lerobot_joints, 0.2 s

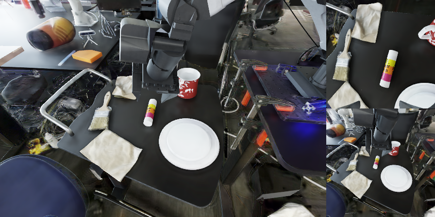R joints 19 142 118 -54 32 92, 518 119 138, 34 -44 -83, -93 -28 -23, 69. Camera 443 458 438, 8 -71 -70, -99 -11 0
{"j1.pos": 18.6, "j2.pos": 141.7, "j3.pos": 117.9, "j4.pos": -53.8, "j5.pos": 31.7, "j6.pos": 92.0, "grip.pos": 93}

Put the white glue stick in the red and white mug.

{"j1.pos": 18.9, "j2.pos": 145.6, "j3.pos": 120.8, "j4.pos": -57.7, "j5.pos": 31.6, "j6.pos": 95.5, "grip.pos": 93}
